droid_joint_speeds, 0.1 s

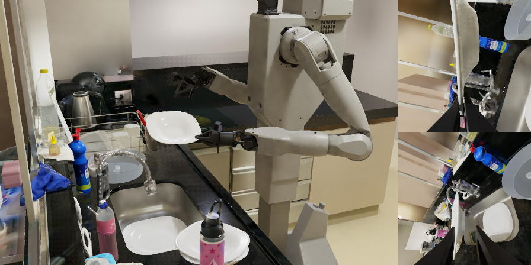R joints 18 -21 -3 138 -99 -32 -34, 461 -163 514, 82 51 -25, 5 -50 -86, 27. L joints -26 26 -16 -124 -62 9 -5, 454 136 404, 96 -29 5, -2 -24 -97, 4. Torso joints -67. Base. Camera 951 1694 1025, -29 -89 -34, -95 31 0

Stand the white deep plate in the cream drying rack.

[0.00, 0.00, 0.00, 0.00, 0.00, 0.00, 0.00, 0.70, 0.25, -0.40, -0.49, 0.10, -0.34, 0.29, 0.04, 1.00, 0.000, 0.000, 0.000, 0.00]
